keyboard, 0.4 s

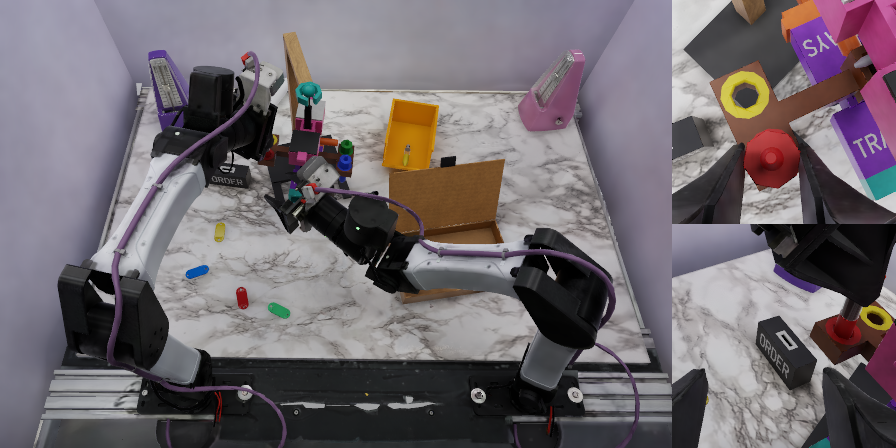R -85 693 473, -77 -9 63, 64 -15 75, 50. L -122 693 583, 40 56 72, 86 4 -50, 22. Camera 936, 1 87 50, 100 -1 0

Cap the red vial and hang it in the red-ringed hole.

R> x1 L> a1 f20 w2 x12
